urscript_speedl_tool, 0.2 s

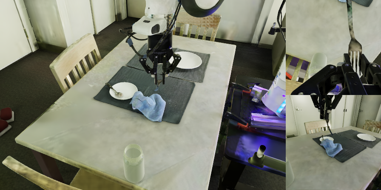R 55 433 612, 3 99 -15, 100 -2 3, 21. Camera 703, 0 63 78, 100 0 0

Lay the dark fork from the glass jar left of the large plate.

speedl(in_tool([0.277, 0.007, 0.081, 0.01, 0.50, 1.42]), a=5)
rq_move(255)
